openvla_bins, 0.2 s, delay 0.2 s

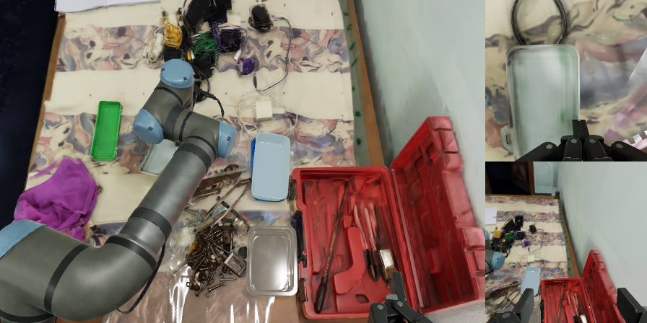R 200 121 414, 17 -50 85, 98 7 -16, 88. L -185 -57 1209, -11 45 89, 95 31 -4, 2. Camera 1153, 0 -42 -91

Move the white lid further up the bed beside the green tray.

128 128 128 128 128 128 255 102 112 147 134 118 109 0
